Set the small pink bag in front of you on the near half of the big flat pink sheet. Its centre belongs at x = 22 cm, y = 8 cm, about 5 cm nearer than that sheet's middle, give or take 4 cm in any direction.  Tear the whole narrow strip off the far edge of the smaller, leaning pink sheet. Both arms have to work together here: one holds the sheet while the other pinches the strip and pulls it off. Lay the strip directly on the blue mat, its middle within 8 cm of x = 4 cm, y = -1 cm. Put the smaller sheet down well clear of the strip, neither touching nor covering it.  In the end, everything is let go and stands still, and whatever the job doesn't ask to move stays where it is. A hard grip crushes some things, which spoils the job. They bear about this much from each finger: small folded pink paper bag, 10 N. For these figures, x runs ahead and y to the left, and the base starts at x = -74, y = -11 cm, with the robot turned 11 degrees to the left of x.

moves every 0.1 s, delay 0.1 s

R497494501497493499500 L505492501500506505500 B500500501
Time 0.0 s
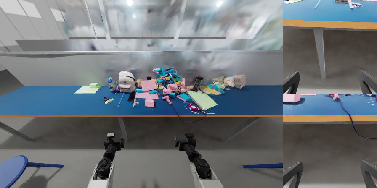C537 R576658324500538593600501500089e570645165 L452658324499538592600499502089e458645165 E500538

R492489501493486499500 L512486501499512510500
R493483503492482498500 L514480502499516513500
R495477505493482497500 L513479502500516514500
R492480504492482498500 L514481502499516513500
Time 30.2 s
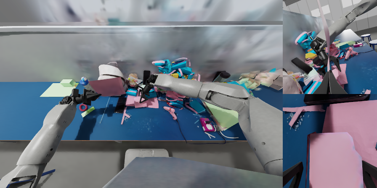C554 R495654345448574458488542590088e606586302 L434606327598483514518527405001e384621211 E500554

R517466512503503504500e523494492
R515462508507506508500e533500485
R508471492508508511495
R502488477508508512495
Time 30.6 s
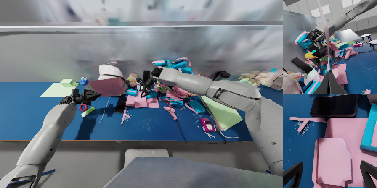C554 R497638350440573467489533594088e613584300 L434606327598483514518527405001e384621211 E500554

R496491470508508513495
R495489471508508513495
R494484473508508514495
R494484475509509514495
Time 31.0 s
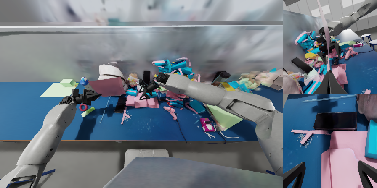C554 R495632341425564484495519598080e625591289 L434606327598483514518527405001e384621211 E500554

R495485475509509514495
R494487472508508513495
R494486472508508513495
R493483474509508514495
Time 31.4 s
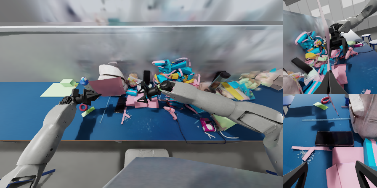C554 R491624333413549503506505600072e633598278 L434606327598483514518527405001e384621211 E500554

R493483474509508514495e511521469
R494485475509508513495e508522470
R492486473509509514495
R492485472508508514495
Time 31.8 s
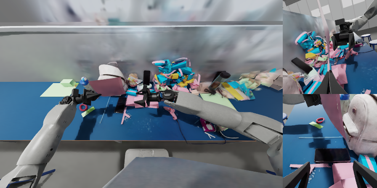C554 R488615325406529520518492598065e637605268 L434606327598483514518527405001e384621211 E500554

R492484473508508513495
R492482476509508513495
R492481476510508514495
R491483475509508514495
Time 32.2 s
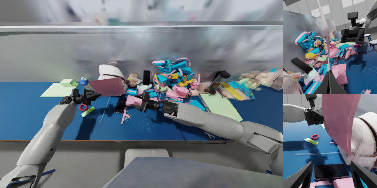C554 R485608316406508534532483593057e637612260 L434606327598483514518527405001e384621211 E500554

R491483474508508514495
R488483472508507514495e484528477
R492489482505504509495e488520484
R496499491500501504495
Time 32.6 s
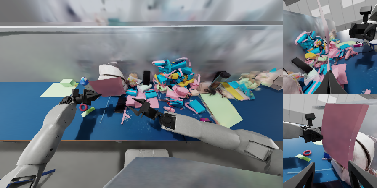C554 R482601307411486543545478586050e634619253 L434606327598483514518527405001e384621211 E500554

R500500499499500501495
R502499502500501500495
R502500501500500500495
R502500501500500500495
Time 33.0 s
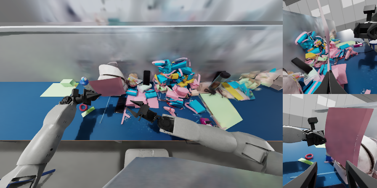C554 R480601306411484543546479586043e632622251 L434606327598483514518527405001e384621211 E500554

R501500501500500500495
R501500501500500500495
R500500500500500500495
R500500500500500500495
